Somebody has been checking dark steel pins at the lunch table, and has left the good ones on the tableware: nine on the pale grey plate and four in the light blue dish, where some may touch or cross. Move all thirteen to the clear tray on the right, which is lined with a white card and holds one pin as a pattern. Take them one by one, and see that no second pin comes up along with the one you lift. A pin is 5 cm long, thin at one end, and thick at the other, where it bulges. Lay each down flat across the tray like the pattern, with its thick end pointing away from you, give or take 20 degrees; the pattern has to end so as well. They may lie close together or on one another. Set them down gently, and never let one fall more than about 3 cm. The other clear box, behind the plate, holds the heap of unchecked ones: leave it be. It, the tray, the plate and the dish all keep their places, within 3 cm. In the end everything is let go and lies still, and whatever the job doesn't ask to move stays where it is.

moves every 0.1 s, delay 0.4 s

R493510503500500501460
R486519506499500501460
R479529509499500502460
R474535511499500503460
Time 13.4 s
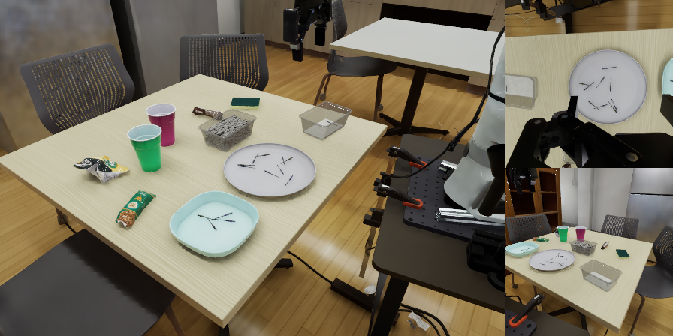C535 R530560434511599506440512421087e636466401

R472538513499501503460
R472538515499501503460
R472536515499501503469
R471535516499501503478
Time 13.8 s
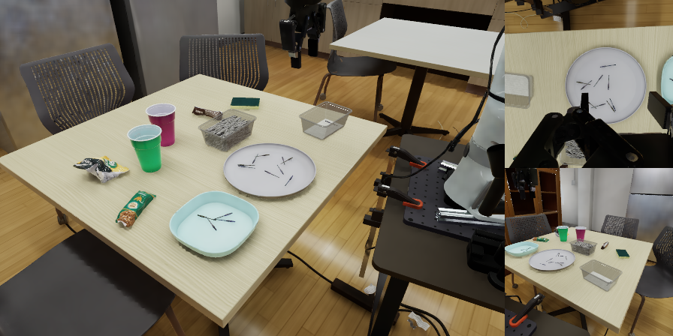C535 R527565434510599506440511420061e633466402

R470534516499501503487
R469533516499500503500
R468533517499500503500
R467533517500500503500
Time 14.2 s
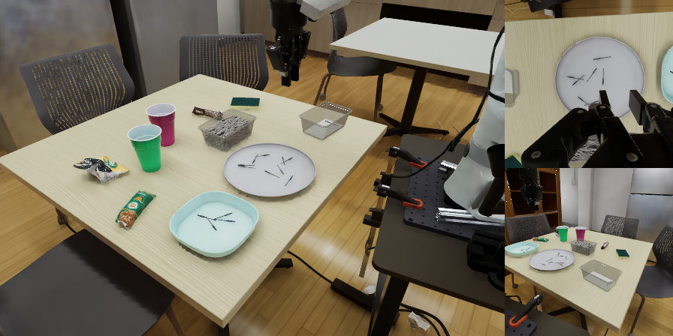C535 R520576437508600503440508421024e624466407

R467533517500500503500
R469530517500500503500
R475522514
R478518513500499502500
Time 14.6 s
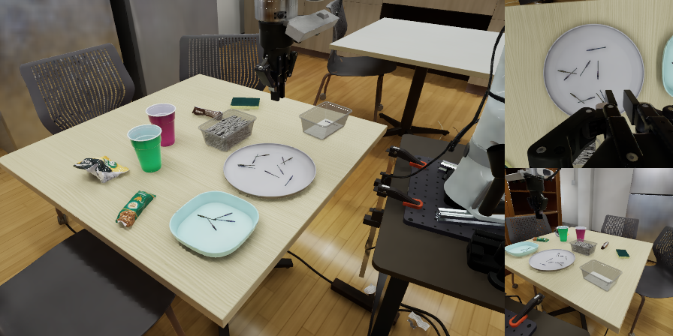C535 R514587439505600502439504421016e615468411

R480514512
R482512512501499503500
R484510511
R486508511
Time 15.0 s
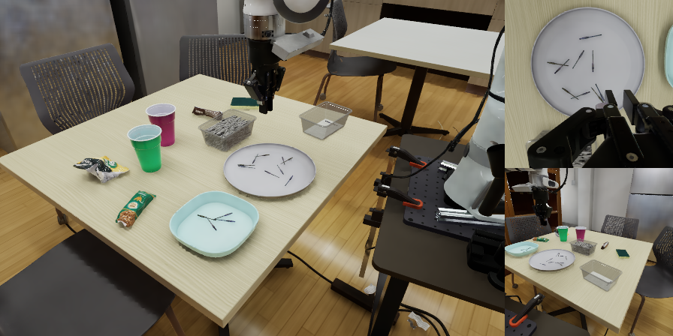C535 R507596442503600500438502421016e605471416

R487507510
R487506510
R488506510
R488507510500499502500
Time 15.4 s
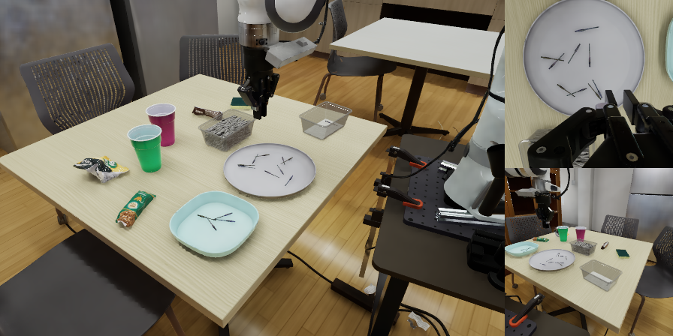C535 R504600443502600500438501421016e601473418

R489505509
R491503508
R492501507
R492499506
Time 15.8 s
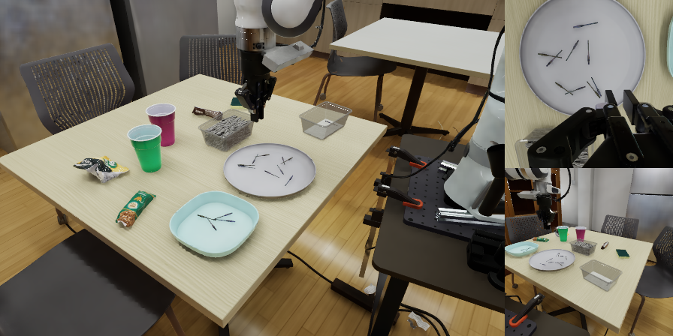C535 R502602444502600500438501421016e599474419

R493498506
R493498506
R495499505
R497500504
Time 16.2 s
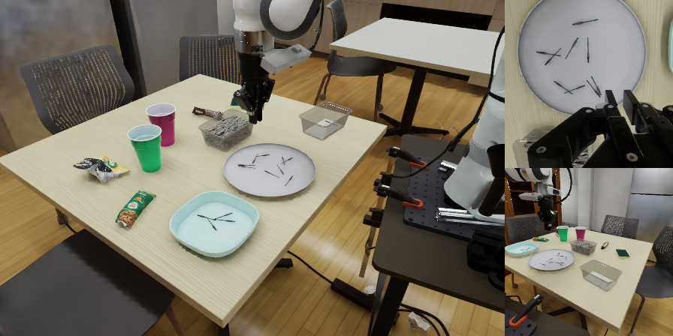C535 R501603444502600499438501421016e598474419

R498501502
hold
hold
hold
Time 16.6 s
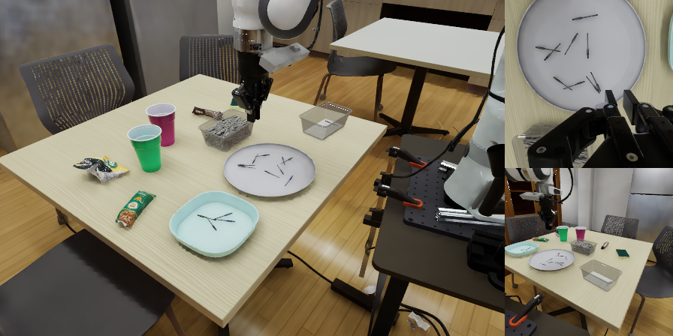C535 R500603446500600500439500421016e598475420

hold
hold
R504511499
R507523500
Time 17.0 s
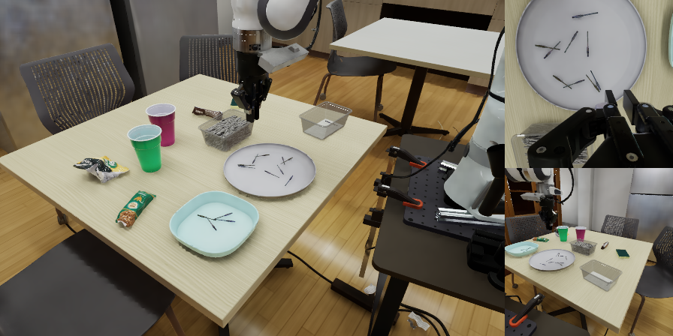C535 R499603446500600500439500421016e597475420

R512535500
R516543500
R517546500
R517545500
R517544500
R517543500
R516540500
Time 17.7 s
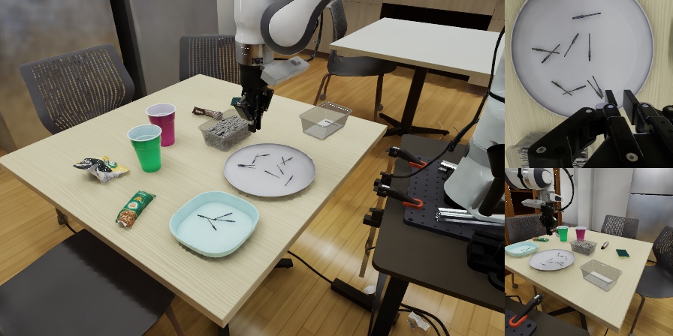C535 R502614446500600499439499421016e593478422

R515538499
R512525499
R511522499
R510519499
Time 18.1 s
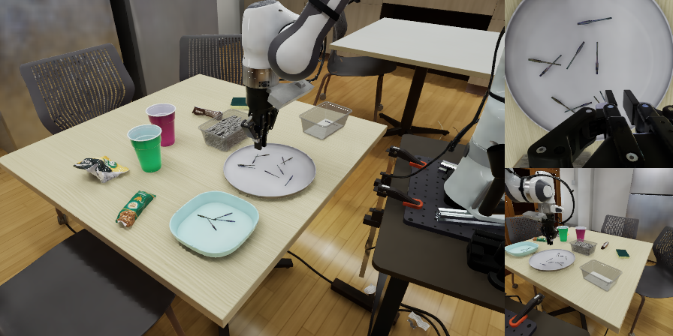C535 R505625446500600499440499420016e589481425

R509515499
R509515499
R509514498
R508513498
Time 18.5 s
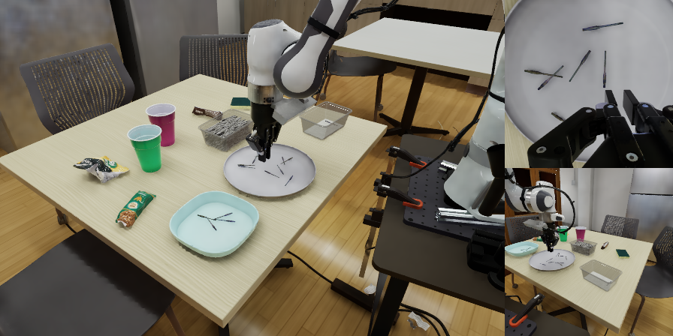C535 R508635447500600499440499420016e584485427

R507509498
R507508498
R507507498
R507508498501503500500
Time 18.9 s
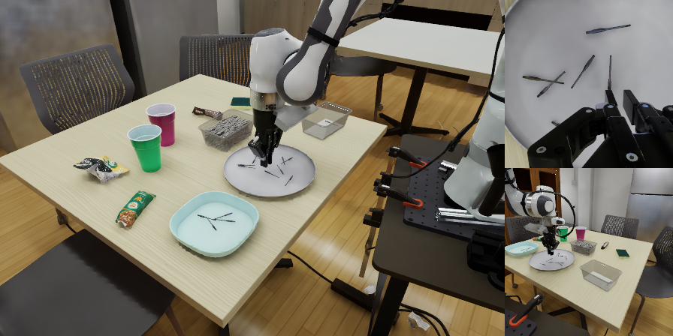C535 R509639447500600499440499420016e582487429

R507508498501503500500
R507508498
R507505497
R506502497
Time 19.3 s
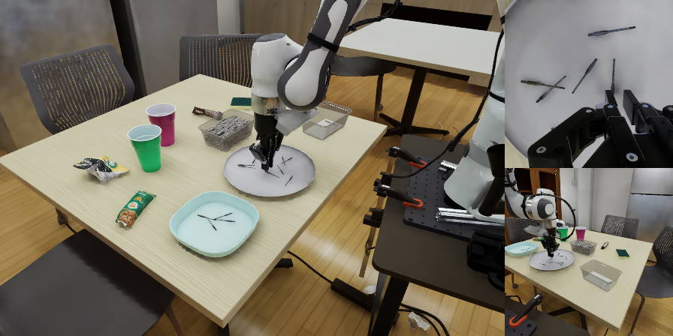C535 R510642447500600499440499420016e581488429

R505500497
R505499498
R505499498
R505499498
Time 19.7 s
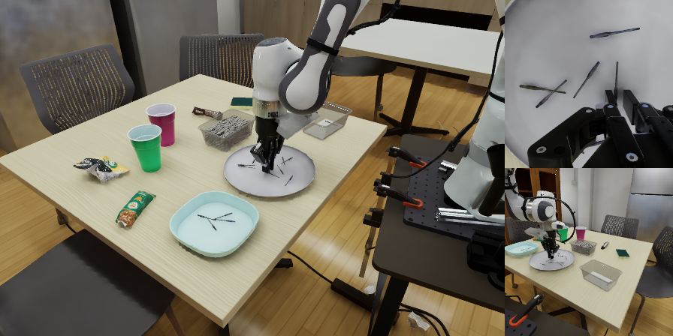C535 R510644447500600499440499420016e580489430

R504499498
R503498499
R502497500
R501496501
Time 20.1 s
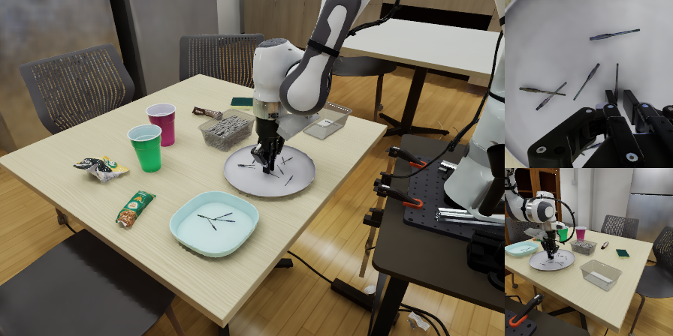C535 R511644447500600499439499421016e580489429

R500496501
R500497500
hold
hold
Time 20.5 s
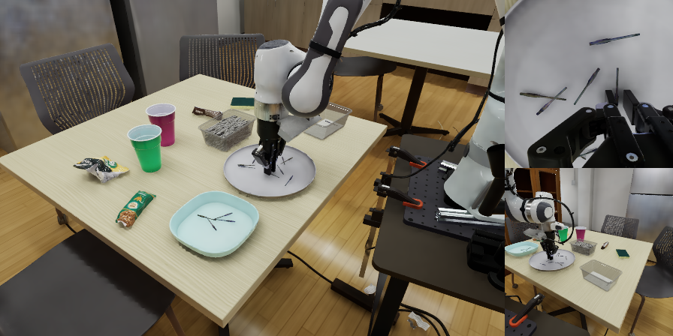C535 R511644446500600500438500422016e580489429

hold
hold
hold
R500504499
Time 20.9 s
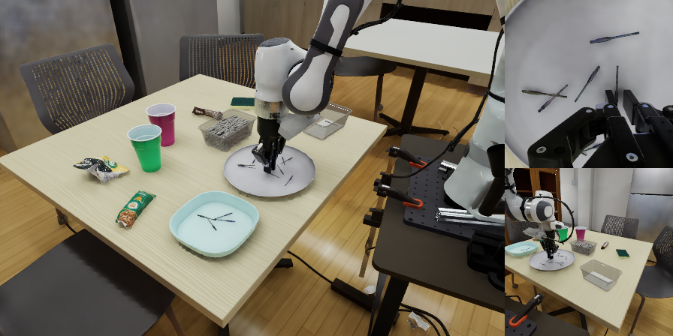C535 R511643447500600500438500422016e580488429

R500507499
R500508499
R499508500
R498507500
R498507501
R498507501
R498507501
R497506501
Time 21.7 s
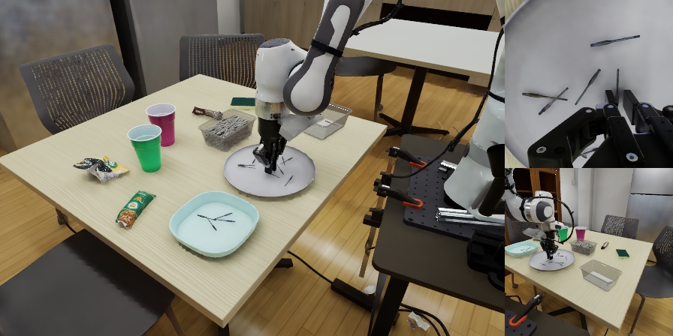C535 R512644446500600500438500421016e580489429

R496504501
R495502502
R495501502
R497500501
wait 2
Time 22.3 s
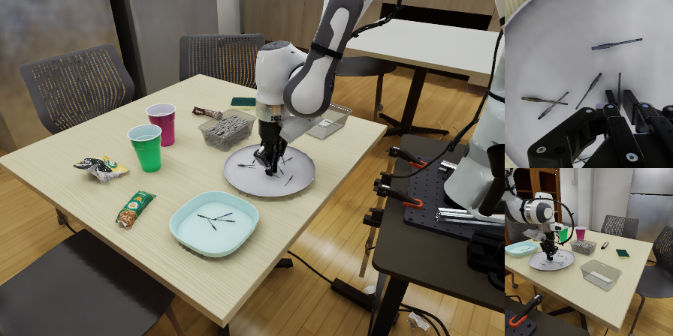C535 R513645446501600500438500421016e580489429

hold
hold
hold
R500500500
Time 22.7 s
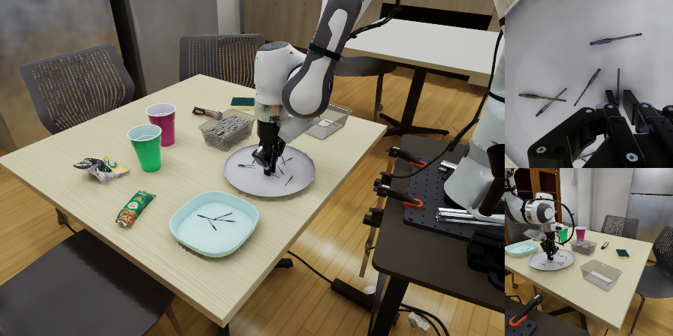C535 R511646446500600500438500421016e579490429

R500500500500500500485
R500500500500500500485
R500500500500500500487
hold
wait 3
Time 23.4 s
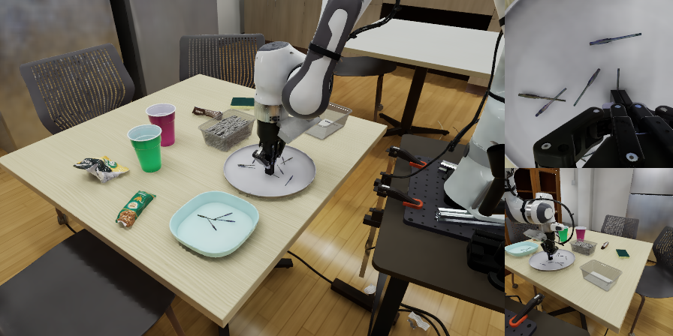C535 R511646446500600500438500421003e579489429

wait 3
R500494500
R500488500
R500480500
R501473500
R503468499
R506467497
R508474495
R510482494
R511489493
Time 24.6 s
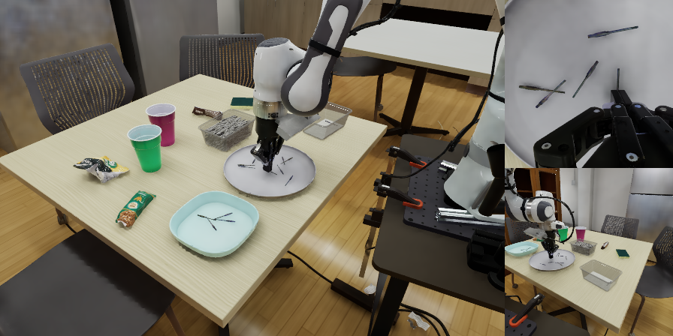C535 R510643447498600501438500421003e580488429

R511493493498500497497
R511494493498500498497
R510493493
R508493494
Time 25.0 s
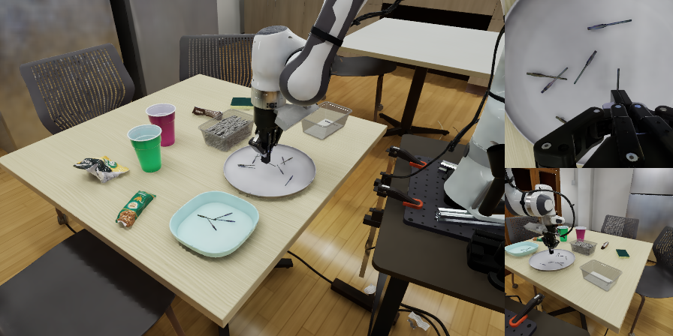C535 R509637448498600502438500421003e583485427

R506494496
R504496499
R501498500
hold
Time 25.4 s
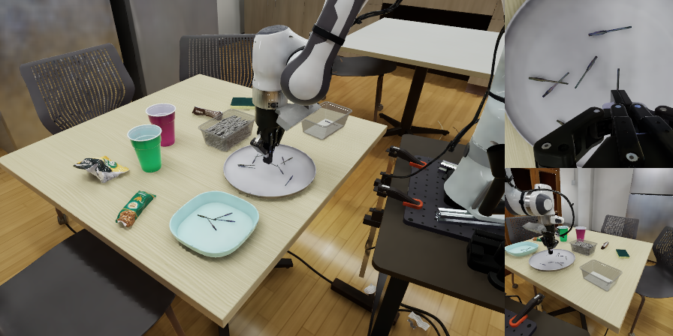C535 R511636447500600501439501421003e584484427

R499502500
R499502500
R499502500
R498502500
